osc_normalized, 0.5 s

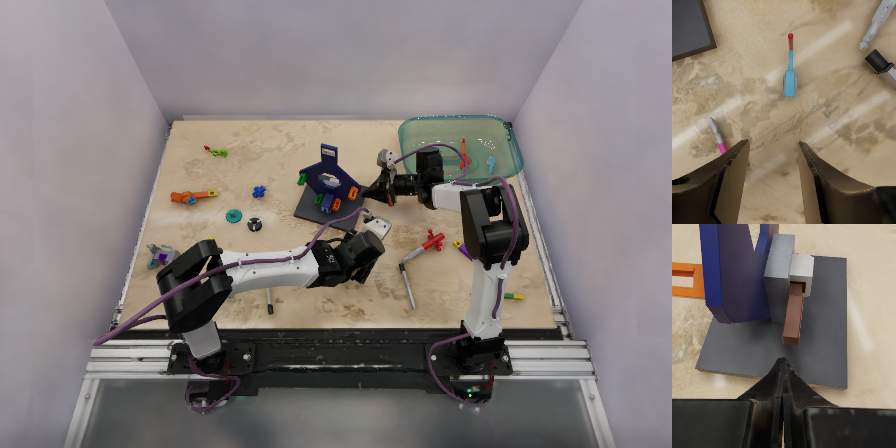R 431 -72 72, 17 95 -26, 98 -18 -3, 0. L 225 -43 73, 58 -33 -75, -55 -83 -6, 41. Camera -155 12 954, 48 0 -87, 0 -100 0

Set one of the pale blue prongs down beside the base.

[0.000, 0.000, 0.000, 0.000, 0.000, 0.000, 1.00, 0.028, -0.022, -0.060, -0.005, -0.001, -0.005, 0.05]
